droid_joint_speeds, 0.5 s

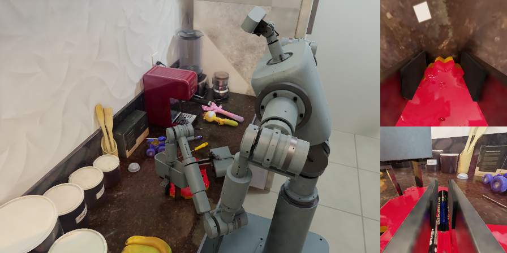R joints 119 -88 -151 -98 -66 35 68, 323 91 74, 87 48 -11, 48 -88 0, 13. L joints -125 -94 135 -119 -2 127 -119, 361 220 15, 0 1 -100, 96 -29 0, 48. Camera -27 995 948, 31 -77 -56, -93 -37 0

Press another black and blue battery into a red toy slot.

[0.02, 0.03, 0.01, 0.00, 0.12, -0.06, -0.06, 1.00, 0.00, 0.00, 0.00, 0.00, 0.00, 0.00, 0.00, 0.97]
